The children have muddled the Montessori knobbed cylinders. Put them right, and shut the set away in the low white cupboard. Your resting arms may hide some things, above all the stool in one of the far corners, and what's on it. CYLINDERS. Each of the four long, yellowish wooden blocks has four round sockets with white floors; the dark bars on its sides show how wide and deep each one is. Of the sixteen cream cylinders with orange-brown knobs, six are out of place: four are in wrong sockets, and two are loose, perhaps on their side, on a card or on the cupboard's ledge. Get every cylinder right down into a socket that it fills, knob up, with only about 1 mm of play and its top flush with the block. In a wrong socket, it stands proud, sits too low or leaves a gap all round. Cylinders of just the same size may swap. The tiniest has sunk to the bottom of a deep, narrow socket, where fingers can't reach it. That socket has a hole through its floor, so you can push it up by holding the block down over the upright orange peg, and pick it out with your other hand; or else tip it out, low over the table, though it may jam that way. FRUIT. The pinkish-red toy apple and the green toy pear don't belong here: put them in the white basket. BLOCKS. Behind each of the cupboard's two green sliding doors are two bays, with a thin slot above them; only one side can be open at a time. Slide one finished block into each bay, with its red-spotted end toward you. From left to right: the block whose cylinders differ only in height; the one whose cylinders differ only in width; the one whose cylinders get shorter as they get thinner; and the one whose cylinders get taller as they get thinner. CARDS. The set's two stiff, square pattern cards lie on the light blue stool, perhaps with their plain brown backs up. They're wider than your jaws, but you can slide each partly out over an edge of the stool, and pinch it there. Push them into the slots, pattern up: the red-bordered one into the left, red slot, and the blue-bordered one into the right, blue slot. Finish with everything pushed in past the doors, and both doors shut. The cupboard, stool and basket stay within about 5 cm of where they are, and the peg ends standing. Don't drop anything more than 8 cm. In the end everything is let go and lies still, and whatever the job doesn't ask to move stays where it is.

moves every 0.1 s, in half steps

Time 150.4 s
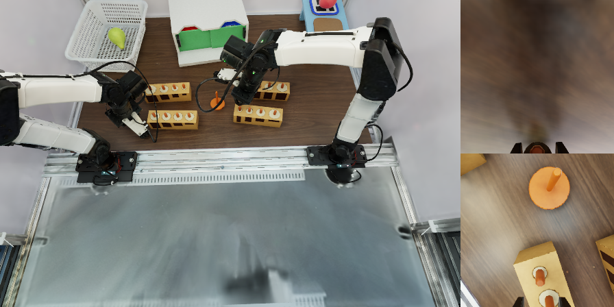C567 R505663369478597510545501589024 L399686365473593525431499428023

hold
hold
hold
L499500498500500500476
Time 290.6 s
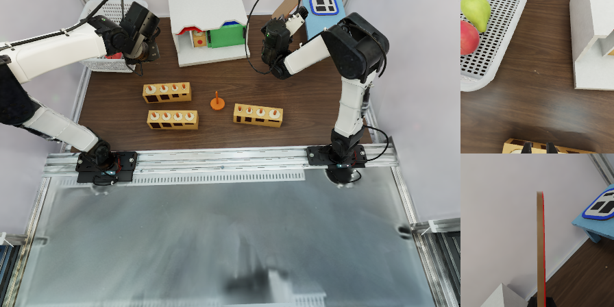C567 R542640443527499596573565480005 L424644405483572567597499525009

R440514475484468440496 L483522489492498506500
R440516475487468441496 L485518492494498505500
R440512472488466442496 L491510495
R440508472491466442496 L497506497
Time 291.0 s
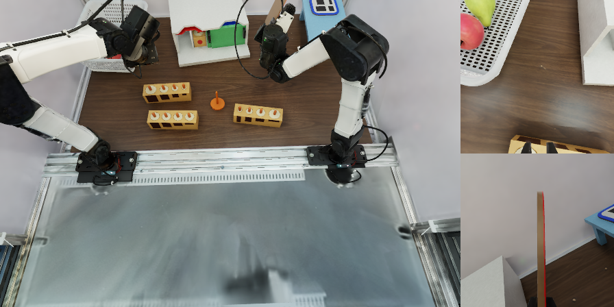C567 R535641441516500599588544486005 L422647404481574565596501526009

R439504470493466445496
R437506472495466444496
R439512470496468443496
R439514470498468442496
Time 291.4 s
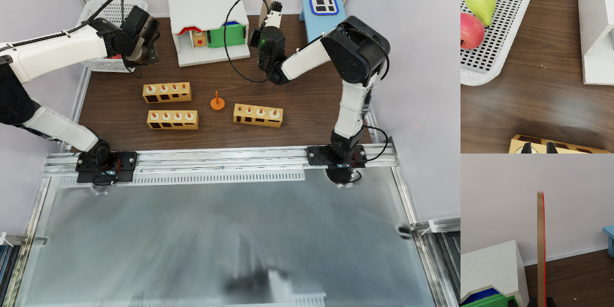C567 R527640438502500600598521498005 L422647403481574565596502526009

R440516469501468442496
R439514468502468443496
R439514468504468442496
R437510469506468445496
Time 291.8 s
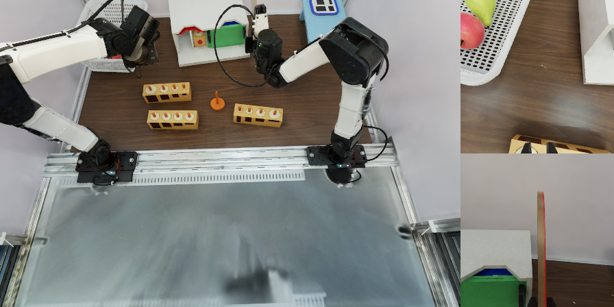C567 R519641435488500599599492512005 L422647403481574565596502526009

R437510469508468444496
R437510469509468445496
R436510467512468446496
R435510469512468446496
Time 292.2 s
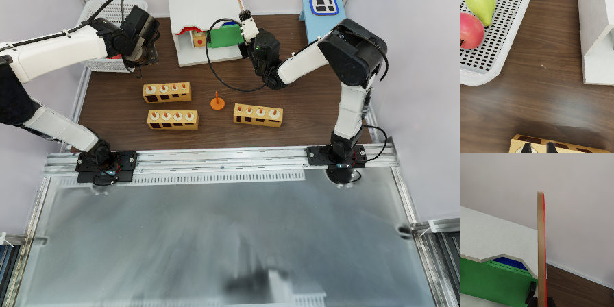C567 R511640432476501597591466523005 L422647403481574565596502526009

R435510469515468446496
R433512470516468447496
R432510471519468448496
R430512473520468449496
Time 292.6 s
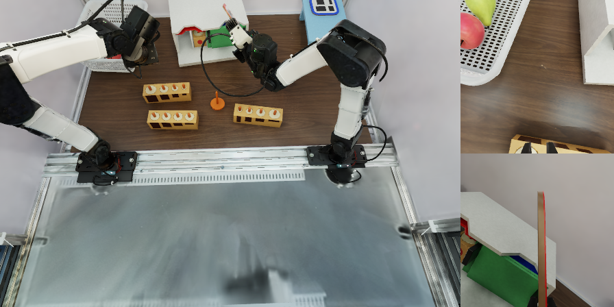C567 R504640429464502593576443530005 L422647403481574565596502526009

R428516474521468451496
R426522474523468449496
R424528472523468449496
R426528471526468450496
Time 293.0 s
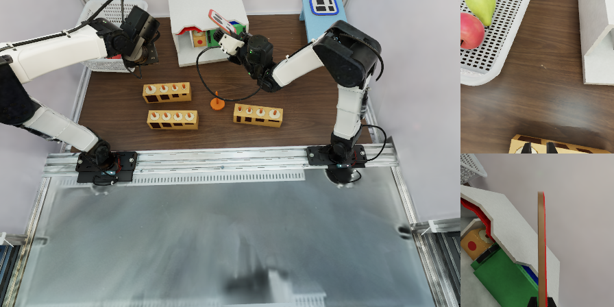C567 R495641426453502588556424531005 L422647403481574565596502526009

R426526471528468453496
R427528469530470454496
R427528469531470456496
R427524469532470457496
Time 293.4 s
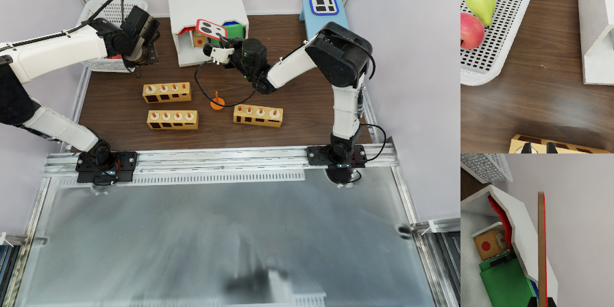C567 R488644423445504583535411527005 L422647403481574565596502526009

R427520469535468460496
R430518470536468462496
R429522468536468462496
R437524472536470465496
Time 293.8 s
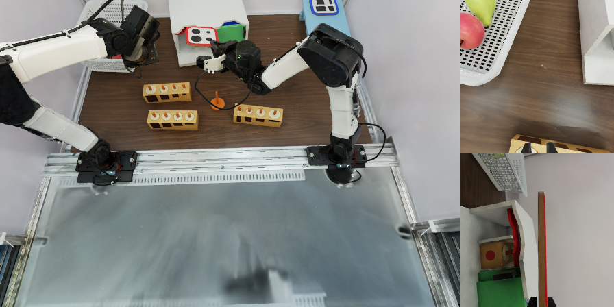C567 R479646420435504576510402514005 L422647403481574565596502526009

R441526476535472470496
R452542493525478479496
R460552505515484490496
R471542506509488498496
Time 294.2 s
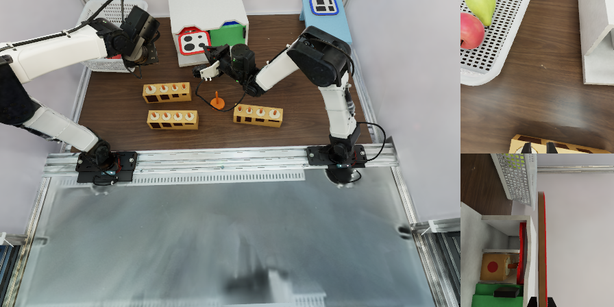C567 R472652420429506570496400504005 L422647403481574565596502526009

R481538508505492503496
R488528510504494507496
R489524515503494510496
R492522515502496509496
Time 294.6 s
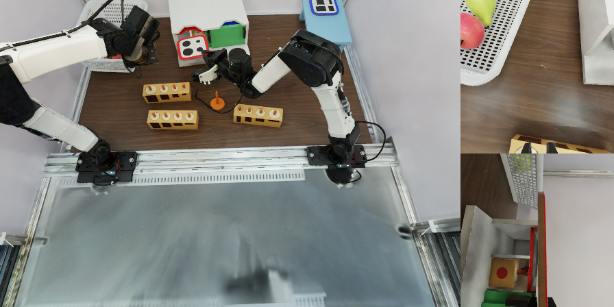C567 R470657421428506569495400503005 L422647403481574565596502526009

R495522512502496509496
R495518509502496509496
R494516508502494509496
R496518508502496509496
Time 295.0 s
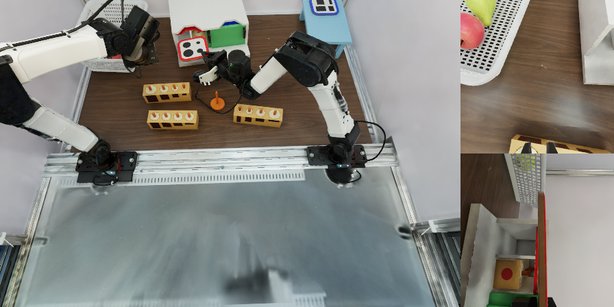C567 R470660423428506569495400503005 L422647403481574565596502526009

R496518508501496507496
R496520508501496507496
R497516505501496507496
R498512504501496507496
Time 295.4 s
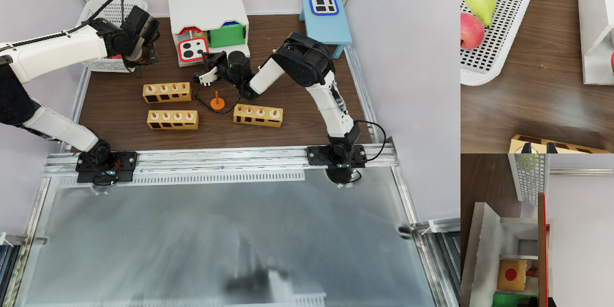C567 R470662424428506569495400503005 L422647403481574565596502526009

R498508501501496507496
R497504500502496509496
R497504500501496507496
R497504500501496507496
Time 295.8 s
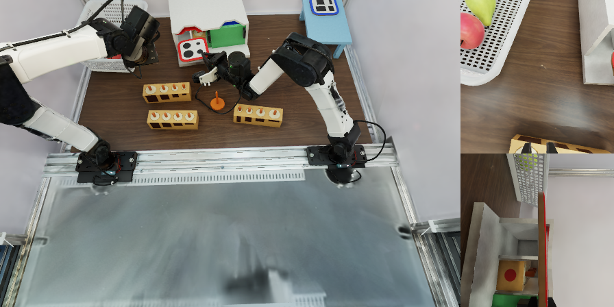C567 R470663424428505569496400502005 L422647403481574565596502526009

R498506501500496506496
R500502500500498506496
hold
R499496498
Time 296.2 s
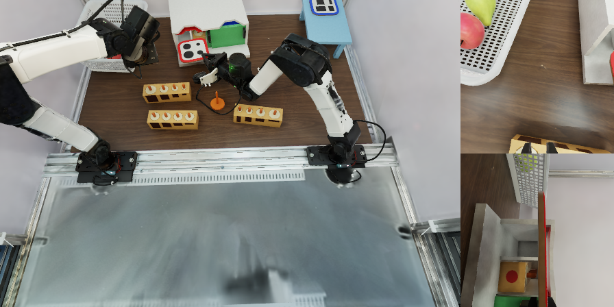C567 R470663424427503568497400501005 L422647403481574565596502526009

hold
hold
hold
hold
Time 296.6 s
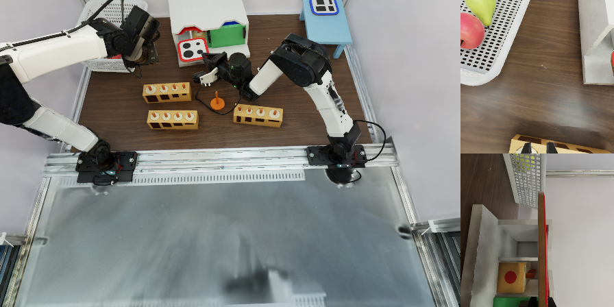C567 R470663424427502568499400502005 L422647403481574565596502526009

R497504505
R495504509499506498496
R494506515499508498496
R496512514497508497496
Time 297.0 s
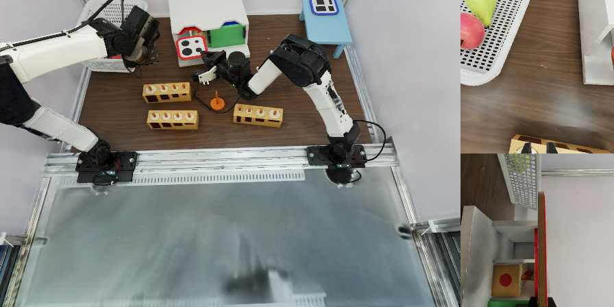C567 R468661426427500568501400501005 L422647403481574565596502526009

R499518517498508494496
R500522518496508493496
R500520521496506493496
R503518519496506493496
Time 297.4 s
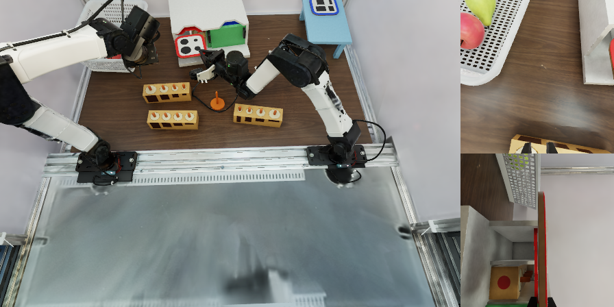C567 R467661427428500569501400501005 L422647403481574565596502526009

R505518522496506493496
R506520523496506493496
R506520526496504493496
R505520525496504493496
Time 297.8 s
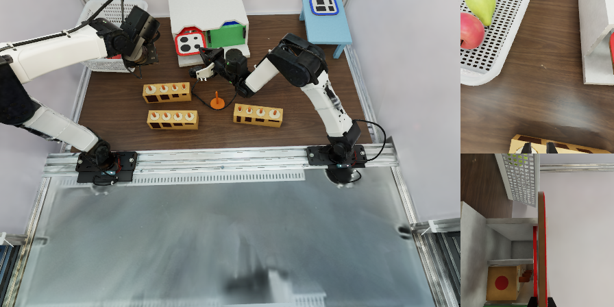C567 R467661430429499570501400501005 L422647403481574565596502526009

R506514516496504493496
R503508510496502493496
R504504505496502493496
R503498503498500494496
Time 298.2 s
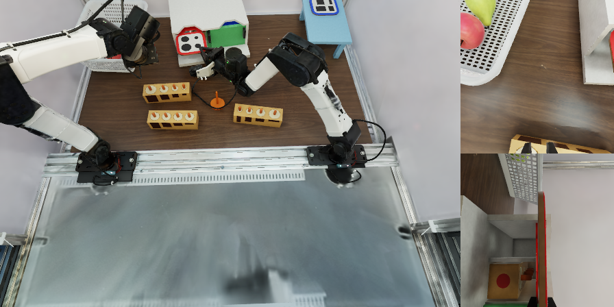C567 R467662431429501571500400501005 L422647403481574565596502526009

R503488503
R503482503
R504482505
R504478505
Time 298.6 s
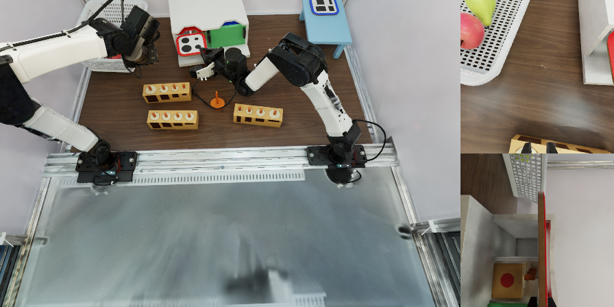C567 R467663431429503571499400502005 L422647403481574565596502526009

R504476505
R504474505
R504474505
R504474505
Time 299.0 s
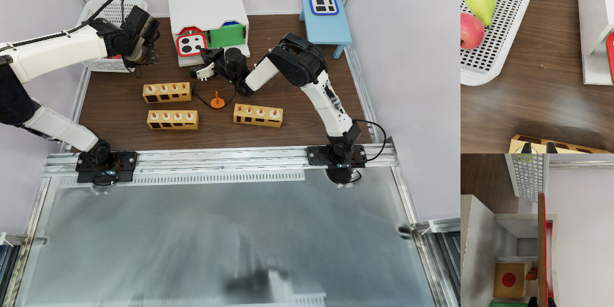C567 R467664431429504571498400503005 L422647403481574565596502526009

R504472505
R503472503
R500476500
R500490497
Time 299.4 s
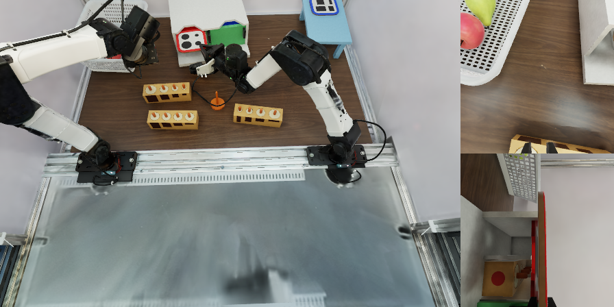C567 R468660432430502571499400502005 L422647403481574565596502526009

R500504497
R500504497
R500504497
R500504497
R500504497
R500504497
R500504497
R500504497
R500504497
R500504497
R500504497
R500504497
hold
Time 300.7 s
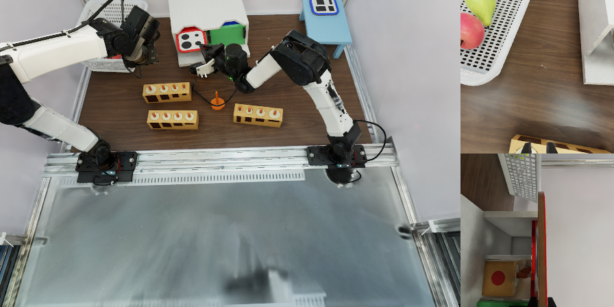C567 R468660432430503571498400502005 L422647403481574565596502526009

hold
R500502503
R499500508
R496500514
R494502518
R492502522
